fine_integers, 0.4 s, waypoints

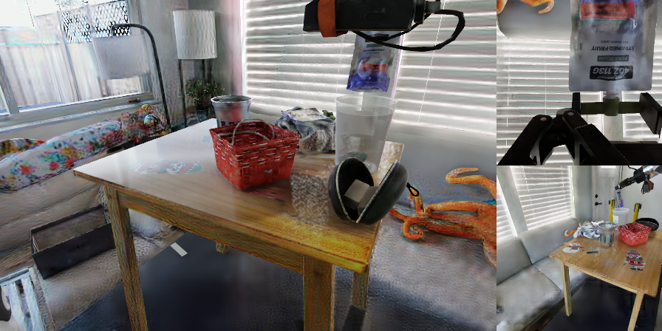R 683 -163 277, 88 19 -45, -21 98 0, 61. Camera 106 -439 248, 61 69 -39, 74 -67 -2
68316,-16254,27683,-2100,20249,1334,6084

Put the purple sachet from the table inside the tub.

68346,-16317,21348,-2106,20277,1286,2082
